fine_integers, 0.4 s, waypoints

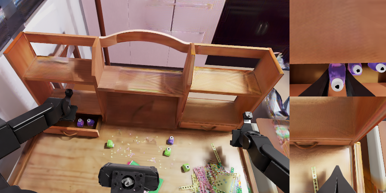R 435 -402 99, 62 0 -78, 0 -100 0, 0. L 479 345 58, 27 -1 -96, -1 -100 1, 25. Camera 1 -25 859, 62 3 -78, 8 -100 2
43497,-40218,9873,29649,59,10340,0,47902,34462,5777,31043,-184,4274,2471

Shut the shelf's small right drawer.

43572,-40291,9837,29663,29,10456,0,47708,34869,3808,31159,-194,4119,1701
